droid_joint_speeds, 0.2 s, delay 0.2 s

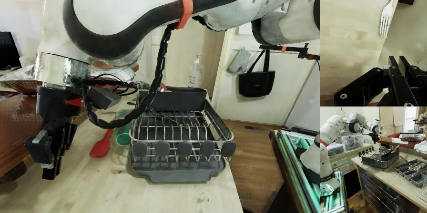R joints 23 53 16 -59 8 123 -2, 661 501 143, -2 39 -92, -48 81 35, 12. Camera 387 614 397, 36 -82 -44, -91 -41 3

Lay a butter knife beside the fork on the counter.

[-0.17, -0.26, 0.00, -0.33, 0.02, 0.04, -0.07, 0.82]
